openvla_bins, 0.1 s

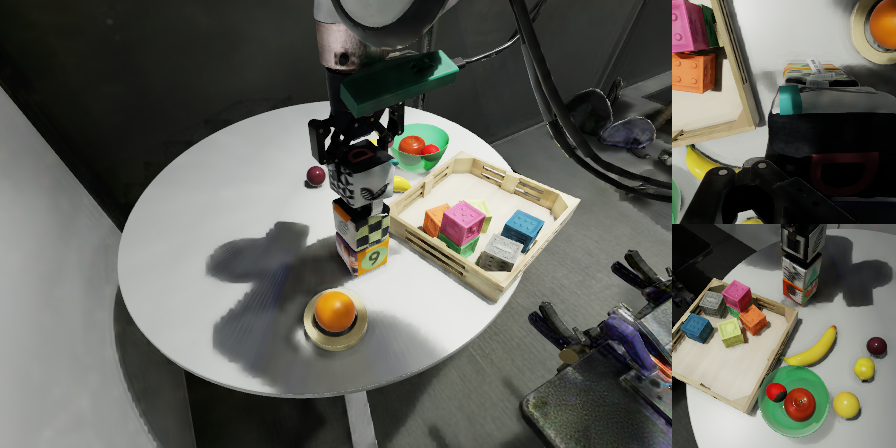R 39 -87 522, 10 70 71, -88 39 -26, 81. Camera 547, -9 -69 -72

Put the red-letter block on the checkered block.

129 129 129 128 128 128 116
